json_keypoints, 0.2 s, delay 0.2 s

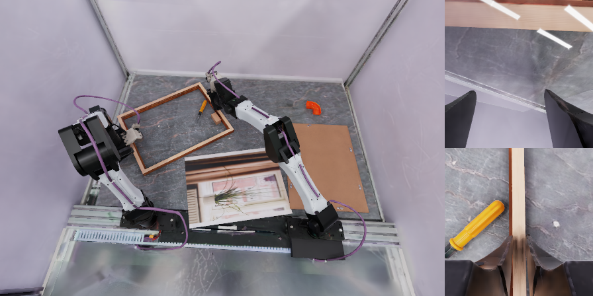R 556 104 37, 70 44 -57, 54 -84 1, 14. L 250 506 25, 3 3 -100, -82 -57 -4, 75. Camera -166 33 910, 48 2 -88, 6 -100 1
{"right": {"points": [472.8, 51.6, 105.1, 547.0, 118.6, 36.6, 565.4, 89.7, 36.8]}, "left": {"points": [246.6, 502.5, 144.5, 210.6, 479.0, 22.8, 288.7, 533.2, 26.4]}}

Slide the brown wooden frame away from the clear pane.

{"right": {"points": [472.5, 5.3, 106.8, 556.6, 55.8, 36.9, 565.1, 37.7, 37.0]}, "left": {"points": [242.7, 501.1, 136.7, 204.1, 473.1, 16.7, 281.9, 528.1, 16.7]}}
